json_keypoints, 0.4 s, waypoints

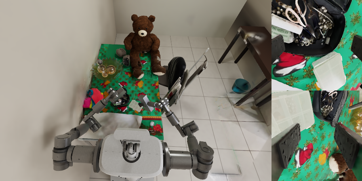R 583 -22 129, 48 56 -67, 43 52 74, 45. L 632 151 101, 34 -20 -92, 63 -67 39, 93. Camera -150 -16 1395, 57 2 -82, 5 -100 2
{"right": {"points": [525.1, -89.3, 210.1, 569.2, -38.8, 105.4, 597.0, -5.1, 153.5]}, "left": {"points": [591.0, 175.4, 210.7, 668.0, 112.7, 122.7, 596.7, 189.0, 78.9]}}

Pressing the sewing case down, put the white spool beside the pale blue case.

{"right": {"points": [525.1, -89.4, 209.9, 569.3, -38.8, 105.4, 596.9, -5.3, 153.2]}, "left": {"points": [601.7, 183.6, 210.7, 682.9, 132.2, 119.0, 597.9, 195.9, 78.5]}}
